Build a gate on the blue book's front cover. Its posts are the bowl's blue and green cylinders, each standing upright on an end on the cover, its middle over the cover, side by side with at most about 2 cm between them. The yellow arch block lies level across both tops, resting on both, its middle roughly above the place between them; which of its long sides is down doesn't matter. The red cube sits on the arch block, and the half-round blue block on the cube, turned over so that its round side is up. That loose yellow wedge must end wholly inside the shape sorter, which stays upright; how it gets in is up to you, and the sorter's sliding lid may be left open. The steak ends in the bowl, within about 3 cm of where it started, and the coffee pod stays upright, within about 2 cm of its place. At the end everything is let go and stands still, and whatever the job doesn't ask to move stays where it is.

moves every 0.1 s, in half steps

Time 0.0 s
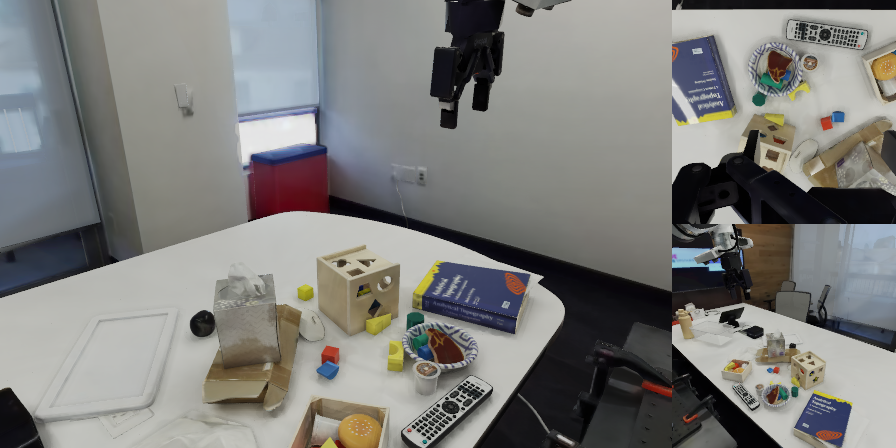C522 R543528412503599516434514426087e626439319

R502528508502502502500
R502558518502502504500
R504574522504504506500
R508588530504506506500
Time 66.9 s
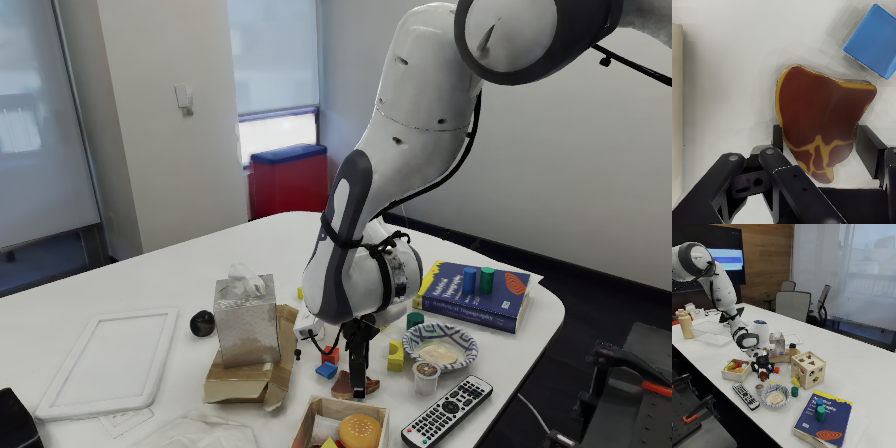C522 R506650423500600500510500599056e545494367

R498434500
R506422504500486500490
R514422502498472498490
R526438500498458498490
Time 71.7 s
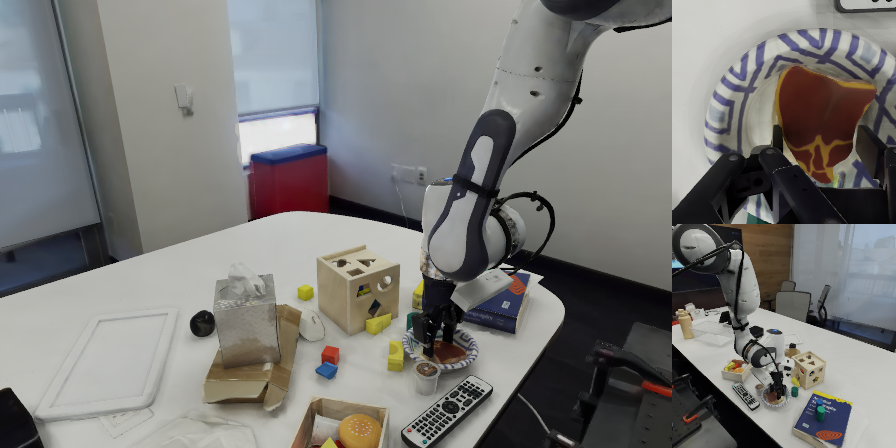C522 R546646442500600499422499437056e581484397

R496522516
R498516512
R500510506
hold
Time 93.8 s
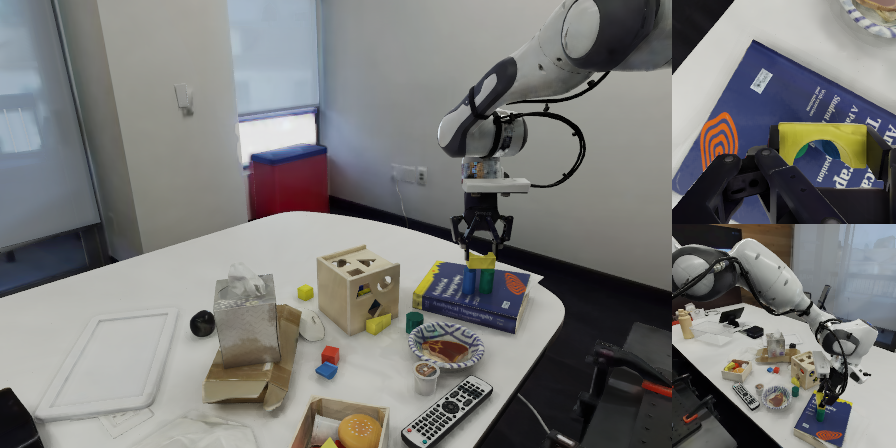C522 R579619488499594465400500504061e599497408

R498516510
R498514512
R498514512
R498514510
R498512508
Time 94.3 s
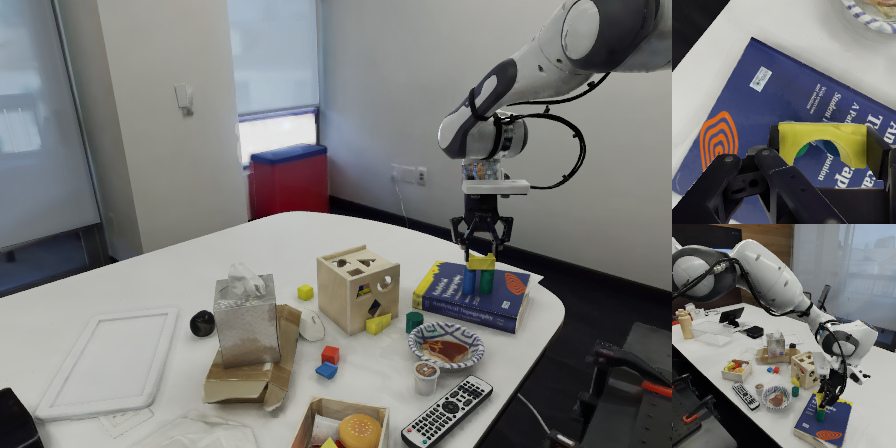C522 R580620488498594465400500505061e599498408

R498508508
R498504508
R498500508
R500498506
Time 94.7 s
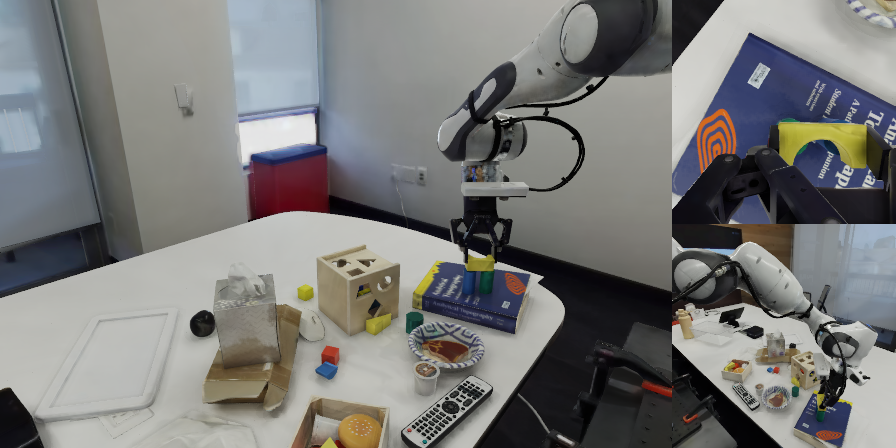C522 R579621489498594466400500506061e599499408

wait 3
R502500496
R502498494
R502498496
R502498496
R502498496
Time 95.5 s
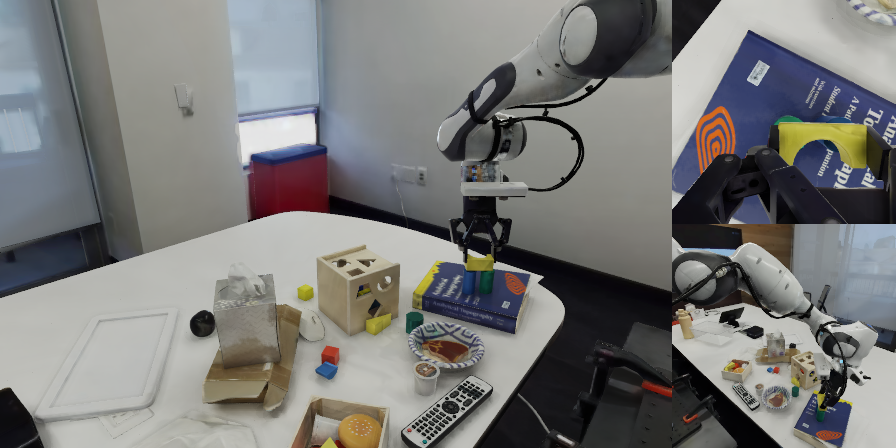C522 R579621489498594466400500506061e599499408

hold
hold
hold
R500498500500498500523
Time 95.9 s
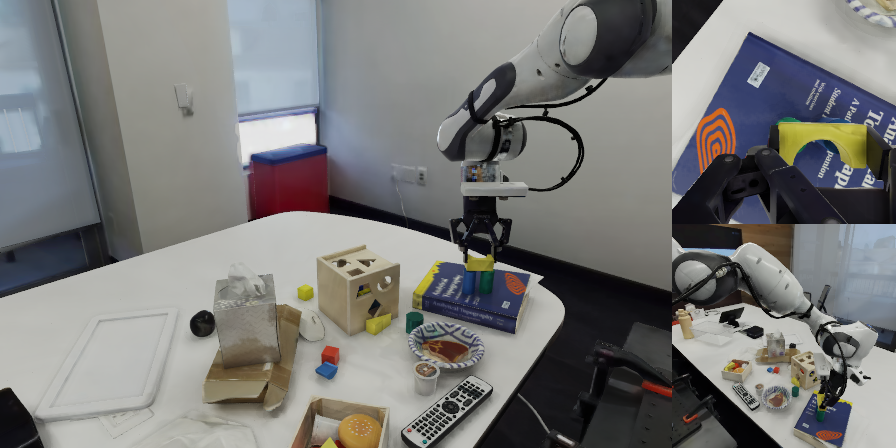C522 R579621489498594466400500506061e599499408

R500498500500498500523
R500498500500498500523
R502498500500498500518
R502500500500498500509
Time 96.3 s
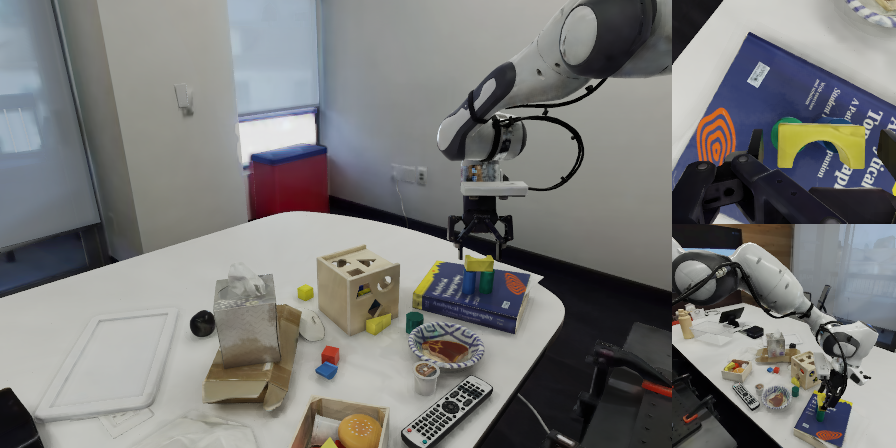C522 R579621489498594466400500506083e599499408

hold
hold
hold
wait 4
R502468506
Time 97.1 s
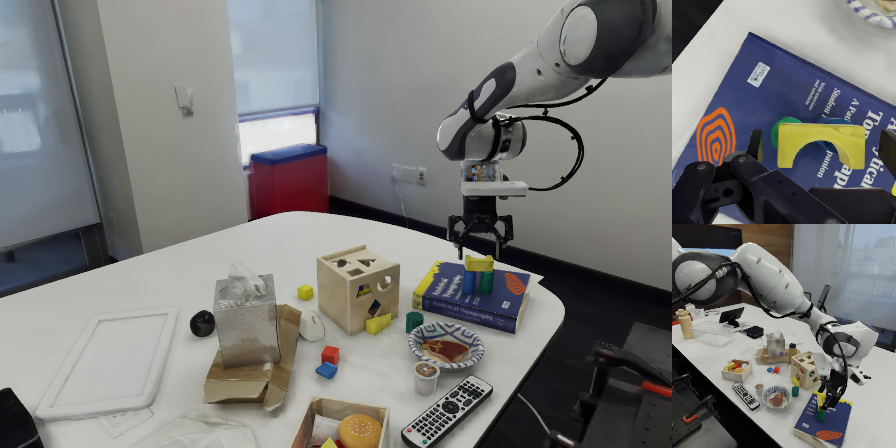C522 R579621489498594466400500505084e599499408

R502436512
R494428502504502498500
R486428488506506498500
R474462456510510496500
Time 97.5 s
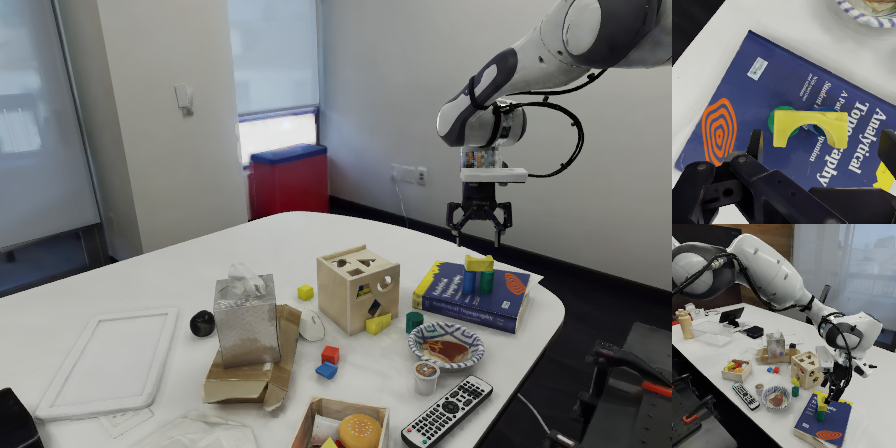C522 R578613491498594467400499505084e598495407

R464496426512514494500
R454524408516518494500
R464524418512516496500
R466522414514518496500
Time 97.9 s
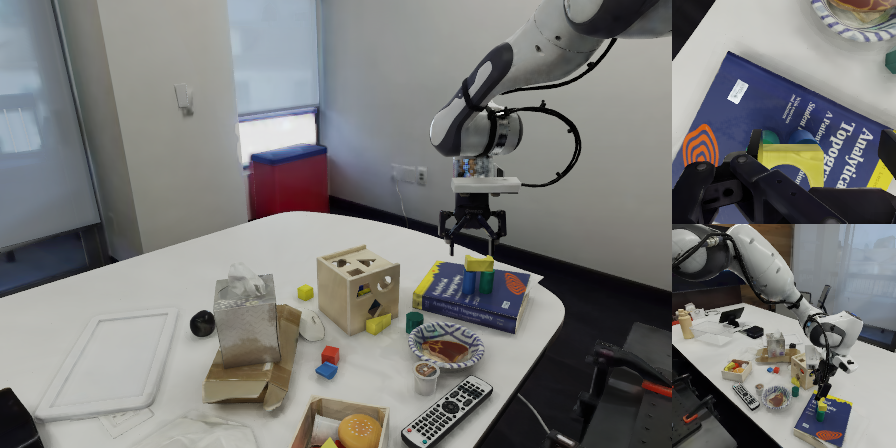C522 R572617483499596472400501509084e595487403

R466520416516520496500
R462522410518522498500
R470512422514518498500
R468512420514520498500
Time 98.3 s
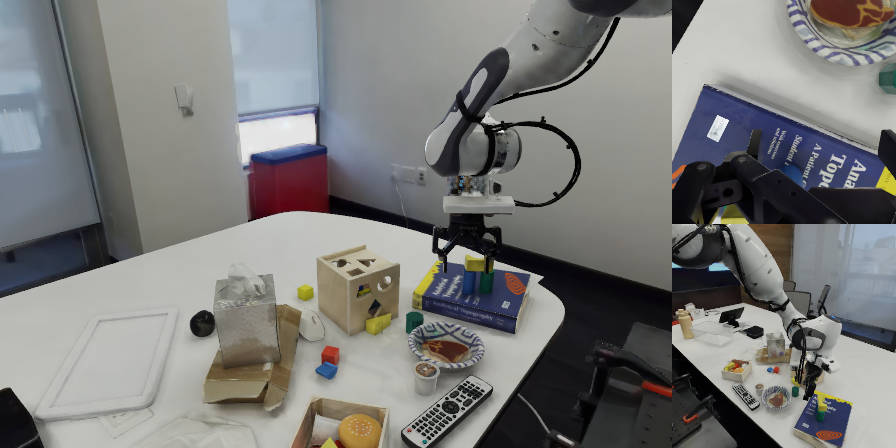C522 R566622474499598479401502514084e592481400

R468512420516522498500
R464518414520524498500
R472510428516520498500
R472512424516520498460
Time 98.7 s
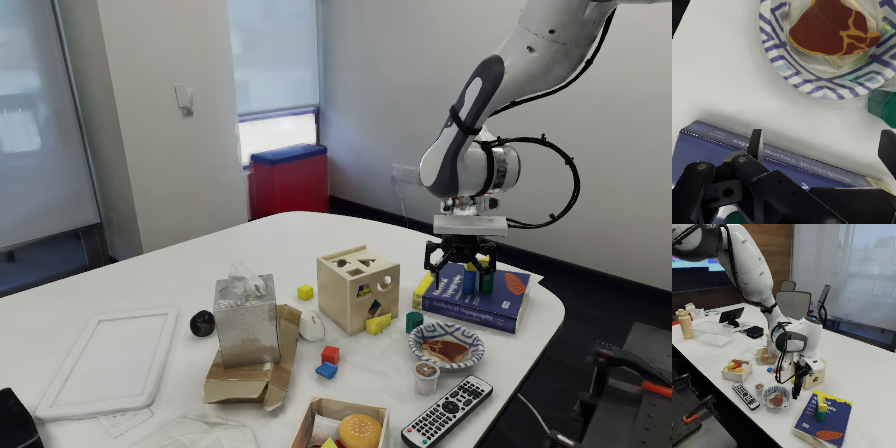C522 R560627464499599485402502519083e588478396

R472512426516520498460
R470518420518522498460
R480510434516520498460
R480514432516520498460
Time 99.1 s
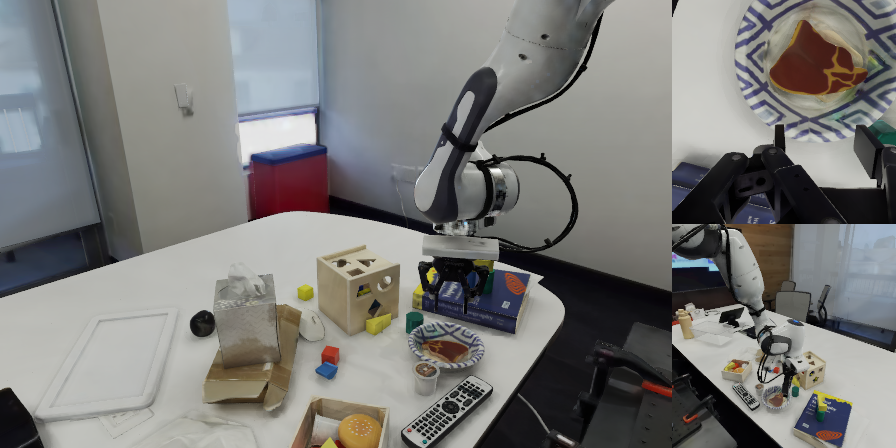C522 R554632455500600491403502525049e583477393

R480514436516520498460
R480516436518520498463
R488510452514518498472
R498518468510514498482
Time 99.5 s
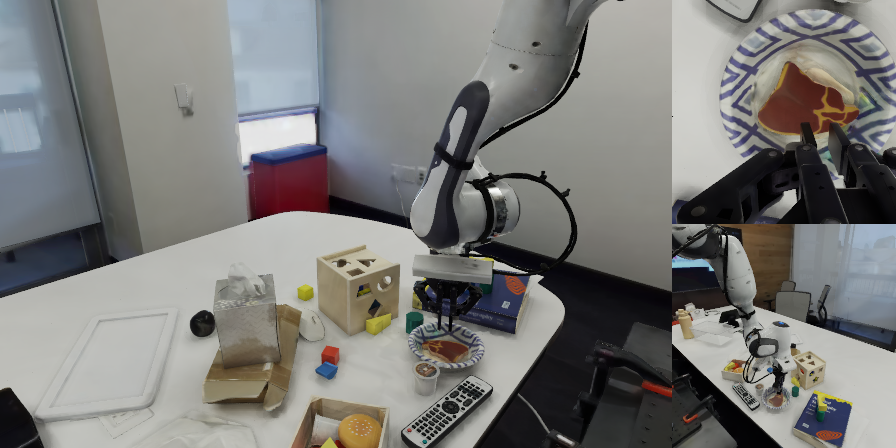C522 R550636447500600497404501529012e577477391

R506524486508512498491
R512530498506512500500
R512526502506512500500
R508526504506510500500
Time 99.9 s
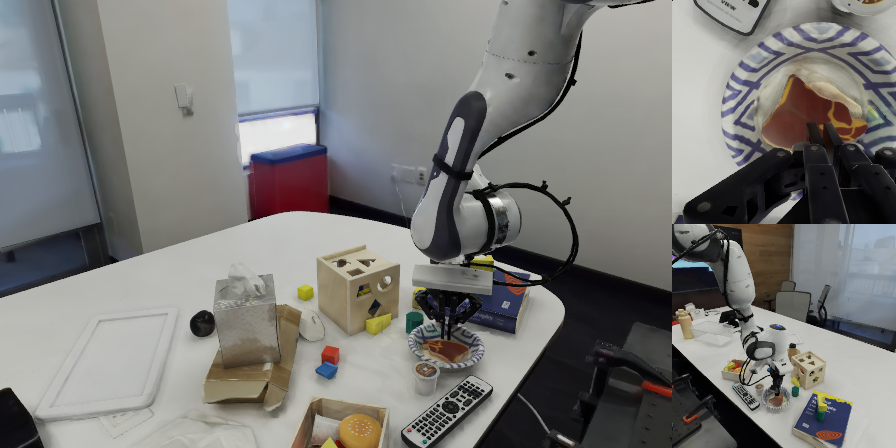C522 R551639445501600497405502530008e576479391

R504524506506510500500
R502524510506510502500
R500524510506510502500
R500524510506510502500
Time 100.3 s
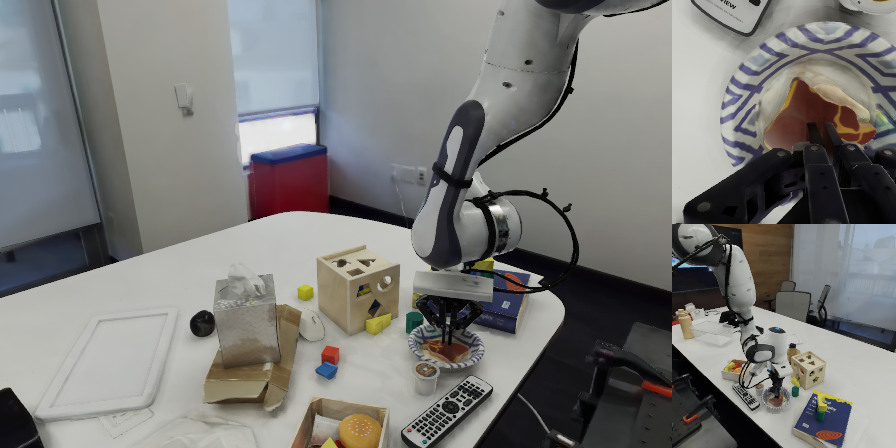C522 R551642445501600498405502531008e575481392

R500524508506508502500
R500520508504508502500
R498514508504508502500
R498508508504508502500
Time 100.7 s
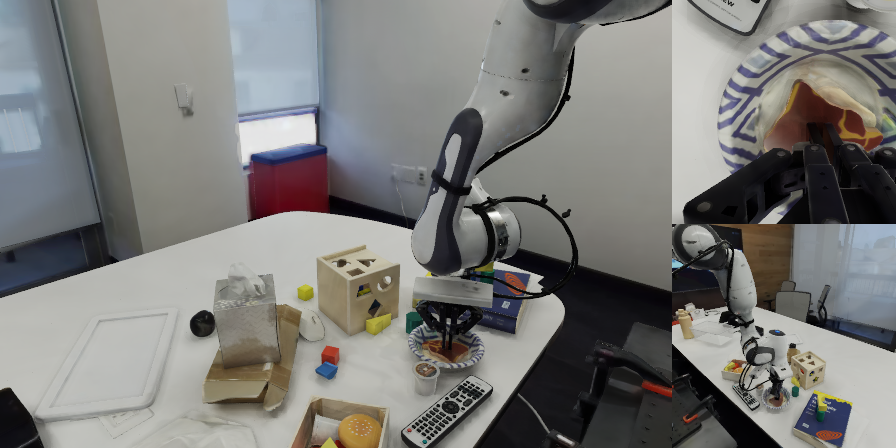C522 R551645445501600498405502531008e574483393

R498504508504508502500
R498504508504508502500
R498502506504508502500
R500502506504508502500
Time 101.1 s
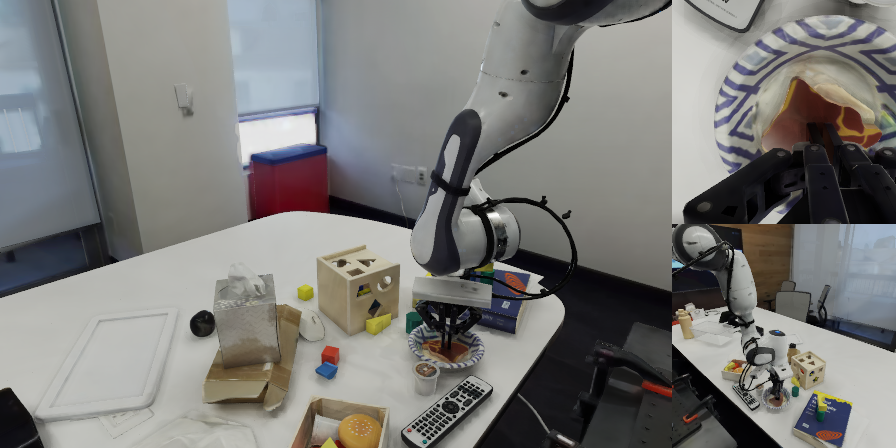C522 R551645445501600499405501532008e574484393

R500502502504506502500
hold
hold
R500500496
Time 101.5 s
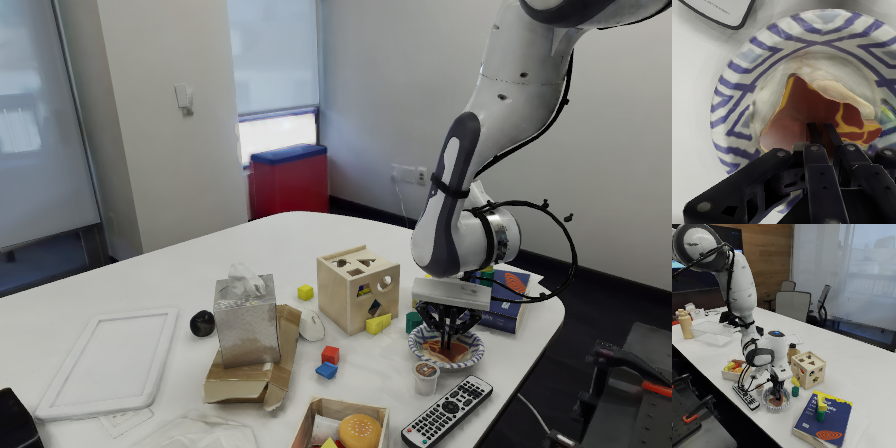C522 R551646446500600500406500534008e574484393

R500498496
R500498496
R502498496
R502498496
R502498496
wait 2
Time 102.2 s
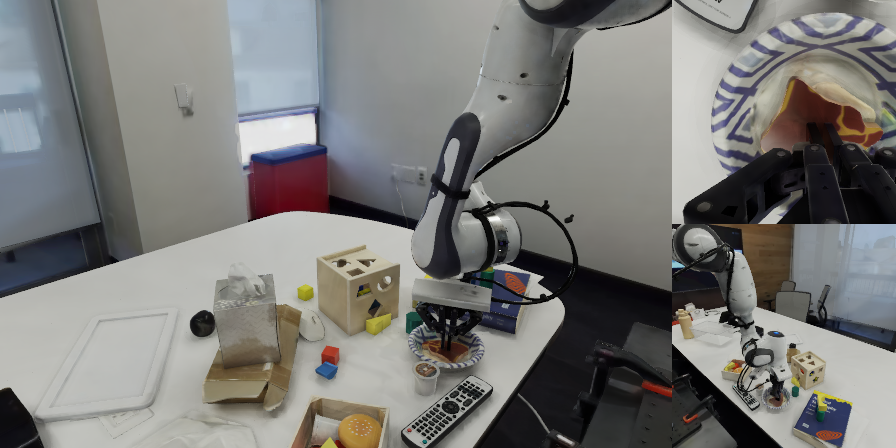C522 R551646446500600500406500534008e574484393

R500496500
R500496500
R500496500
R500496500
R500496500
R500496500
R500496500
R500496500
hold
R500500500
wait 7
R500524498
R500528498
R500530500
R500528502
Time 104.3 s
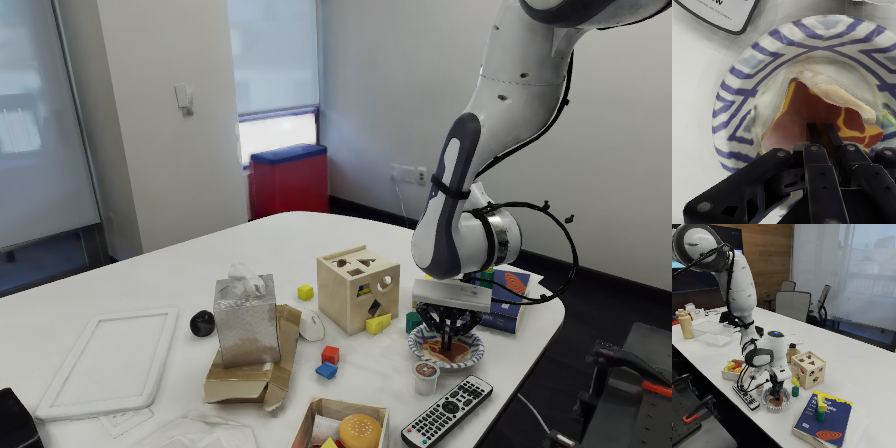C522 R551646445500600500406500534008e574484393

R498528500
R498528496
R496528492
R496528490
R494528486
R494528484
R494526482
R492524478
R494524478
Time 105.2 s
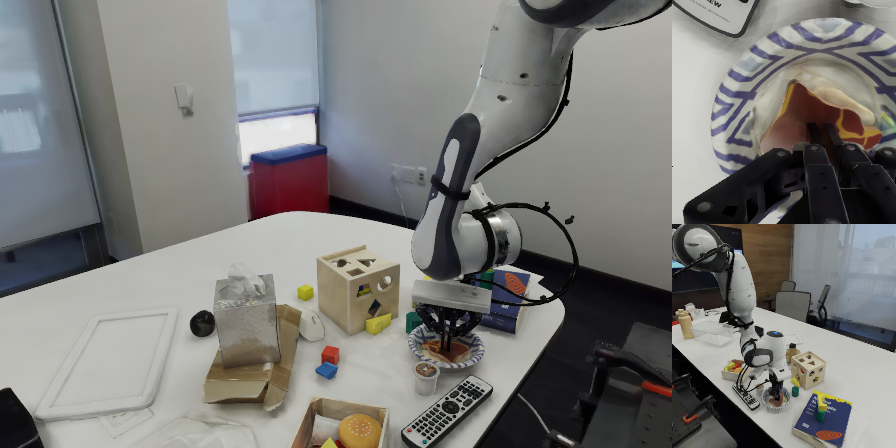C522 R551646445500600501406500534008e574484393

R494522480
R496520480
R496518482
R500500500
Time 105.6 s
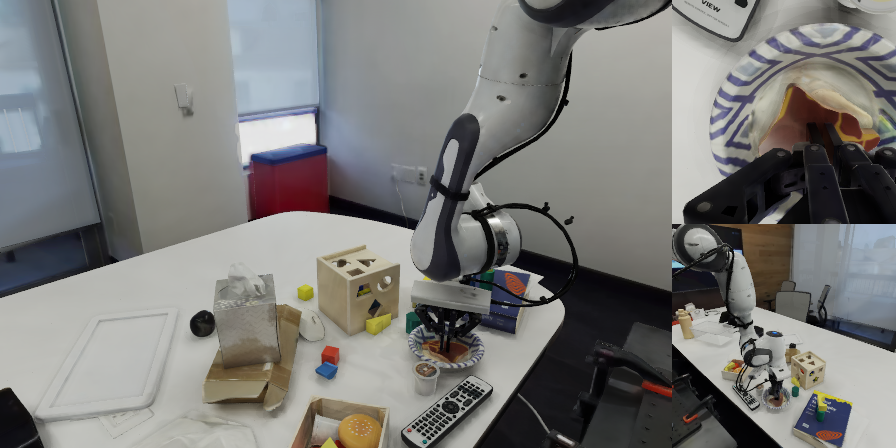C522 R550646444500600501406500534008e573484393

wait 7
R500504500
R500508500
R498508498
R498508494
R496508490
R494508486
R494508482
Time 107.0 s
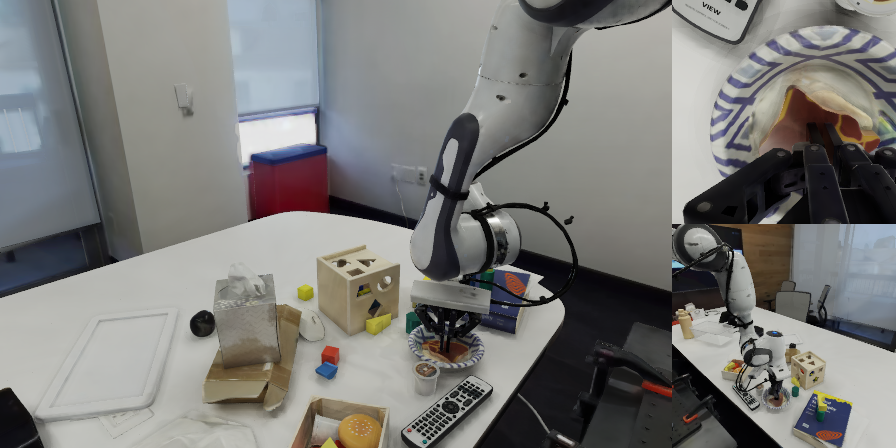C522 R550646444500600500406500534008e573484392

R492508480
R494508480
R496508482
R498508484
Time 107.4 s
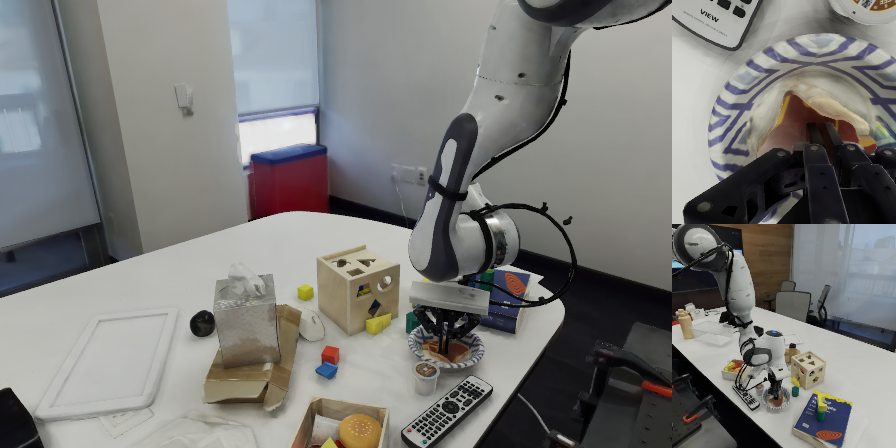C522 R549646443500600500406500534008e573484392

R500508486
R500508486
R500508488
R500508490
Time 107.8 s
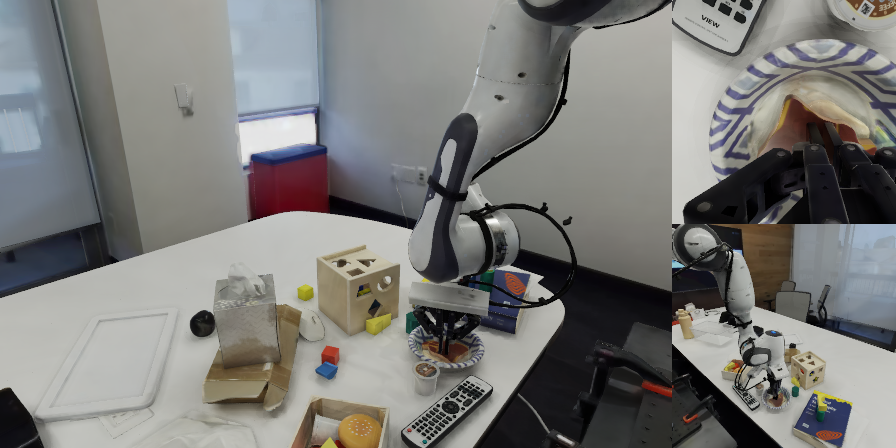C522 R549646442500600500406500534008e573484392

R500508492
R500508494
R500508494
R498498490
R496490486
R488490476
R482492470
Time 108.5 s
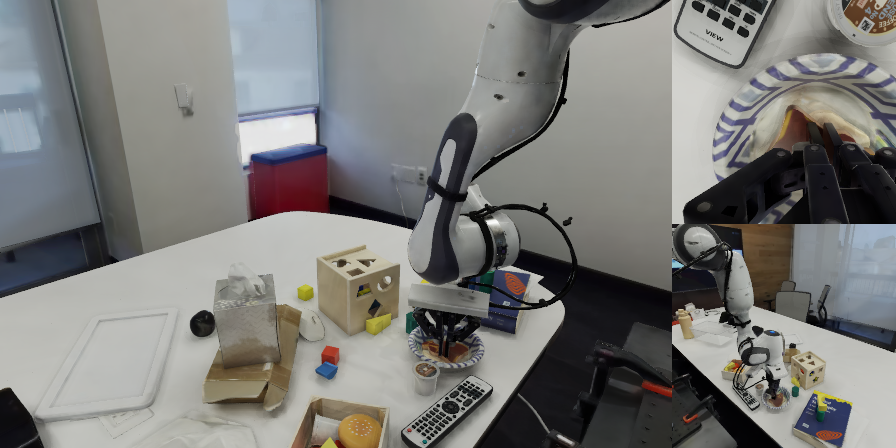C522 R549646440501600499406501534008e572483391

R480492476
R480492480
R484492486
R486492490506500502500
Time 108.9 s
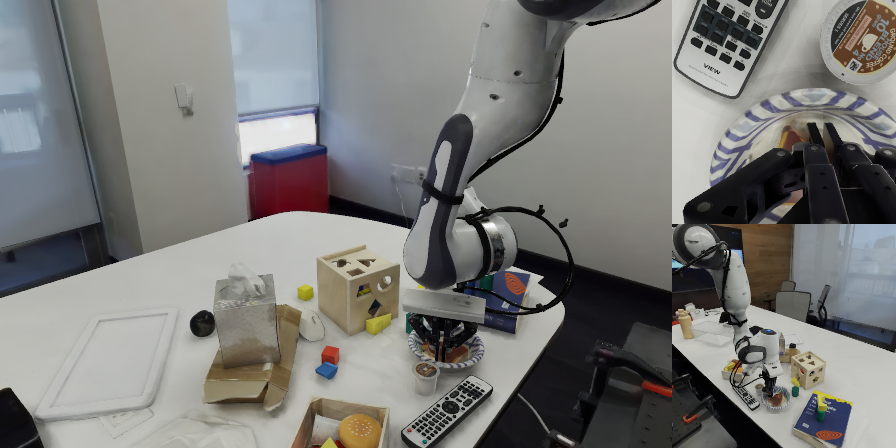C522 R546646435501600498406502534008e570483389

R488492492506500502500
R488492492506500502500
R486490494506500502500
R486490494
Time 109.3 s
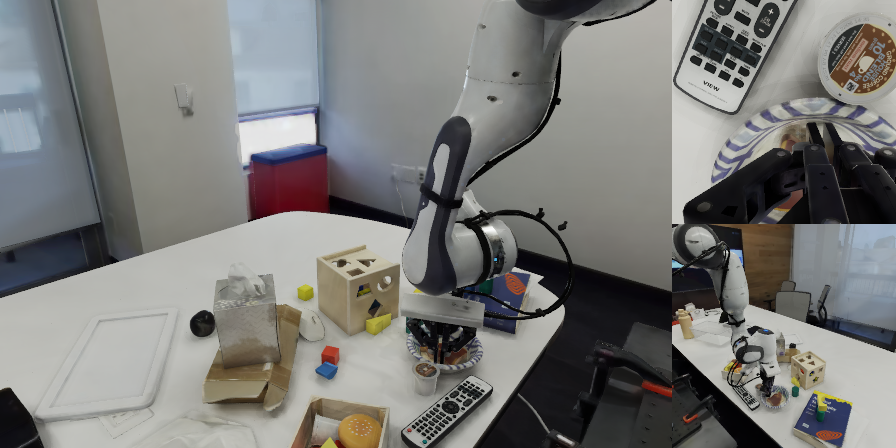C522 R545646433501600499406502534008e568482388

R488490498
R492488504
R494488508
R496488510
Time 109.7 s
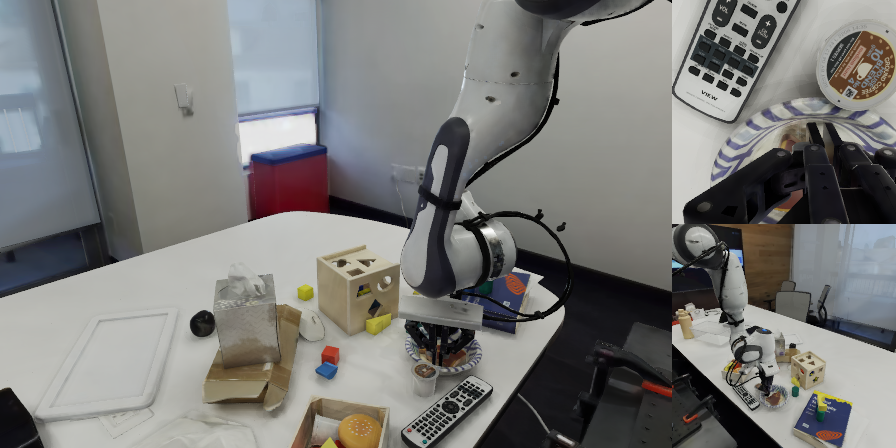C522 R544646432501600499406502533008e568482387

R496488510
R496488510
R498490508
R498492506
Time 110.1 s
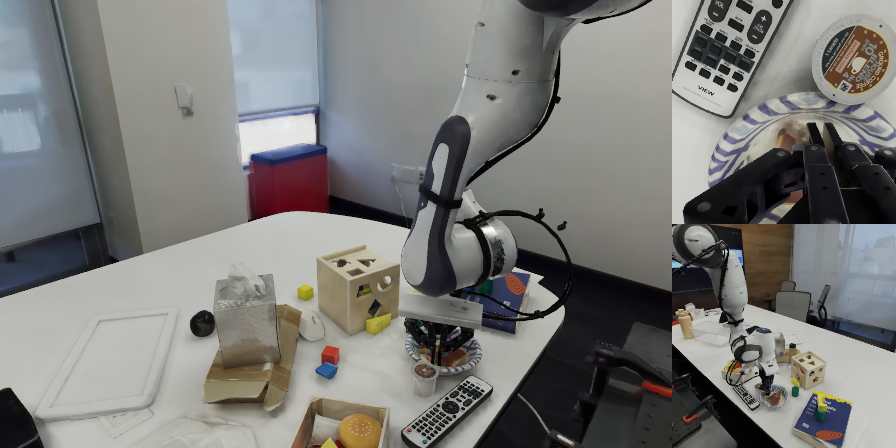C522 R544645433500600501406500534008e568482387

R500496502
hold
hold
hold
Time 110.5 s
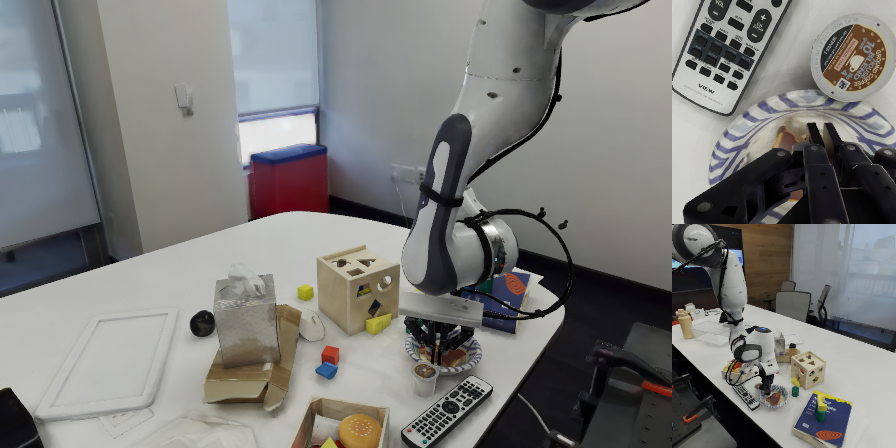C522 R544645433500600501406500534008e568481387

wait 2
R502470506
R504438508
R488420512
R476410510
R448432506
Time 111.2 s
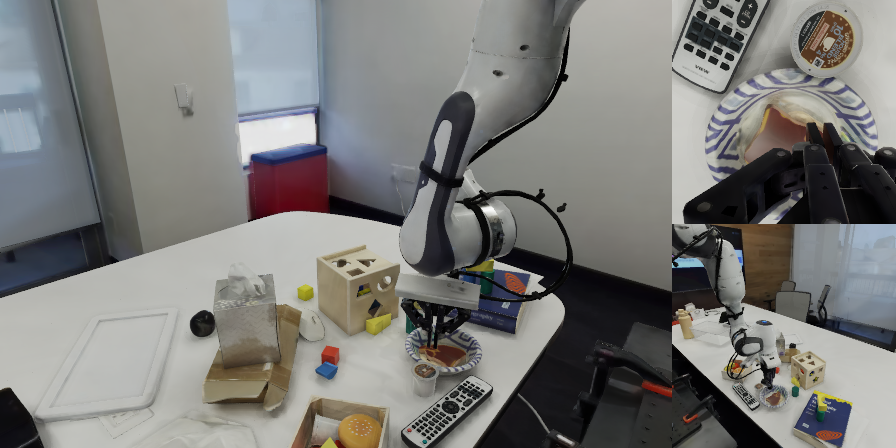C522 R541635436499600503406498534008e569475383

R428458502
R414482504494500498500
R434500506
R432508516
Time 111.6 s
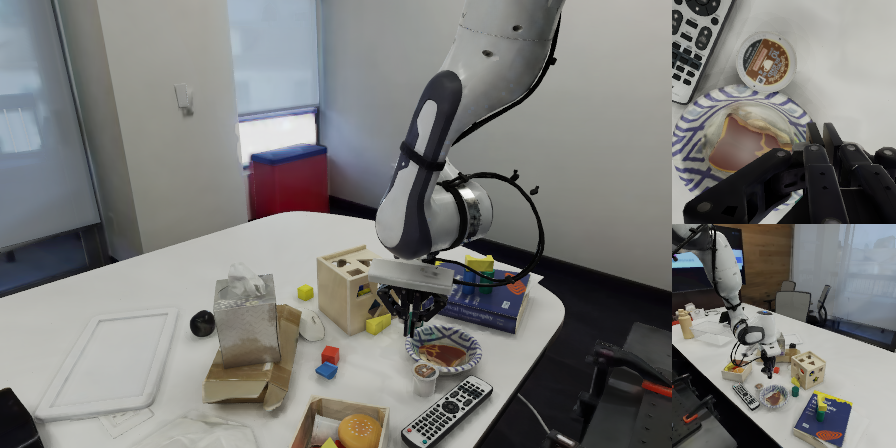C522 R529630435498600502406498534008e566472378

R428514522
R416518526
R430520524
R426522524498500494540
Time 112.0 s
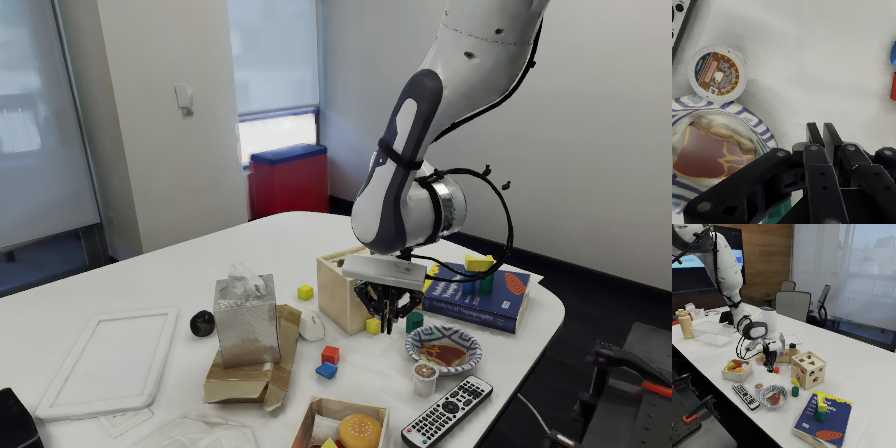C522 R520628436498600501406497534008e563474377

R422524526498500494540
R412522528498500494540
R430522526498500494535
R430522526498498494526
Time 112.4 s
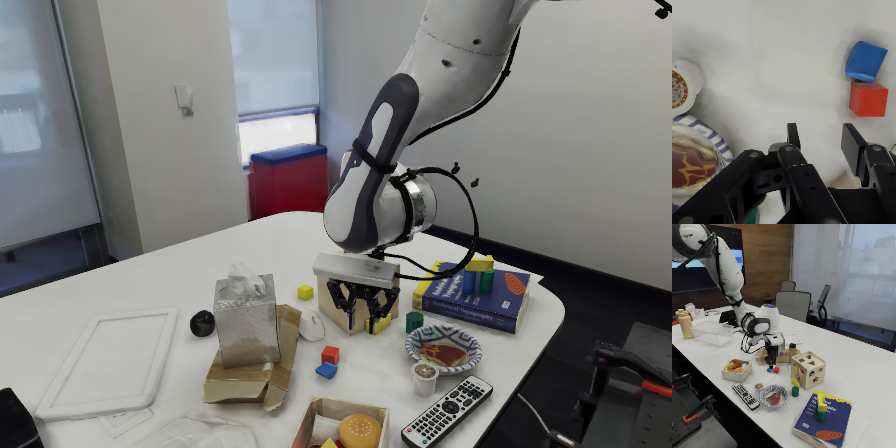C522 R508628437498600501406498535036e559478375

R434524528498498494518
R436524528500498494509
R440524528500498494500
R452524524500498494500
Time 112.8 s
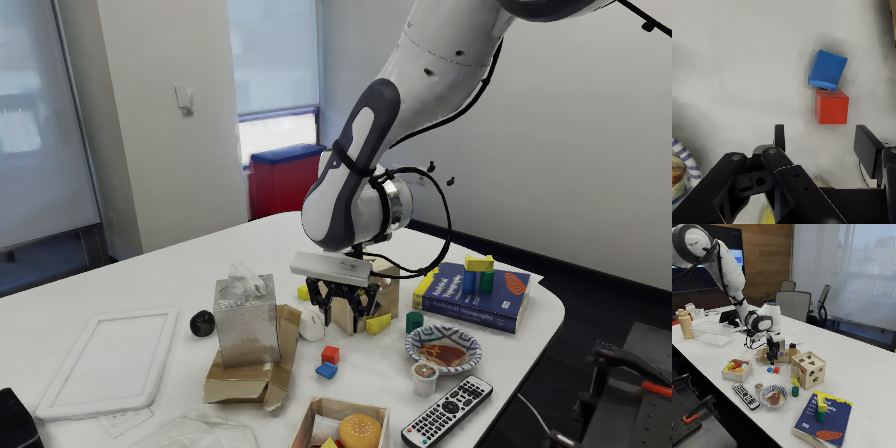C522 R497628439497600500406497535054e555483375

R466532522500498492500
R480538520500498492500
R488542520500498492500
R492542518500498492500
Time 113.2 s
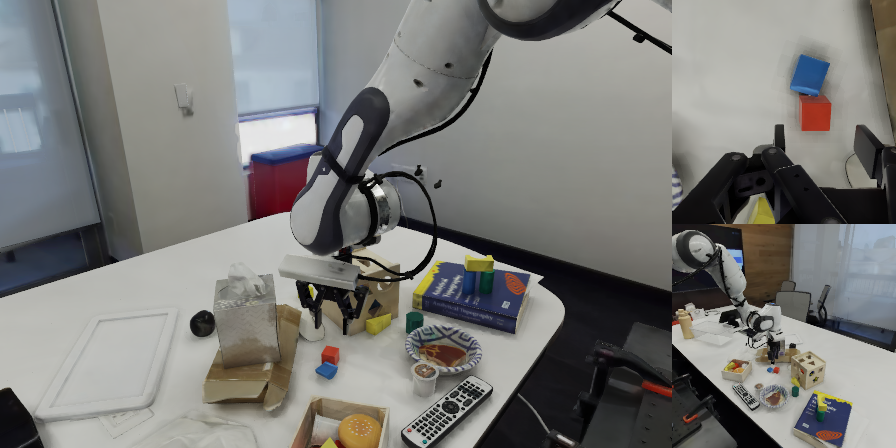C522 R493631439497600500406498535054e553487375

R494542518500498492500
R494540516500498494500
R492538516500498494500
R494532514500498494500
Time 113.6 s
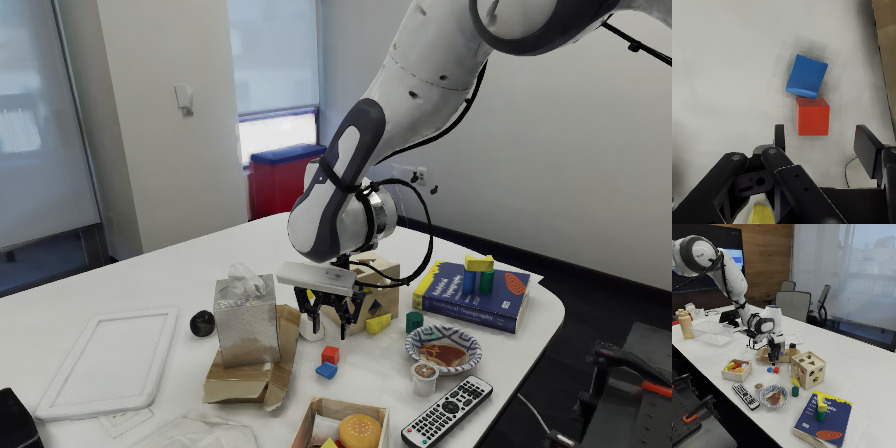C522 R492634440498600500406498535054e552490376

R496526512500498494500
R498522510500498494500
R500520510500498494500
R502518510500498494500
